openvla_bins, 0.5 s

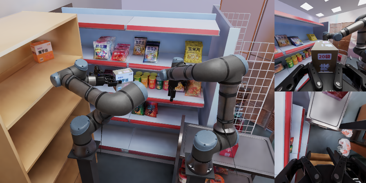R 254 56 1580, -11 90 43, 3 44 -90, 87. L -123 -80 1386, 90 -5 44, 41 49 -77, 67. Camera 1272, 0 -84 -54

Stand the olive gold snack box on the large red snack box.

43 58 80 125 80 157 255 128 128 128 128 128 128 76
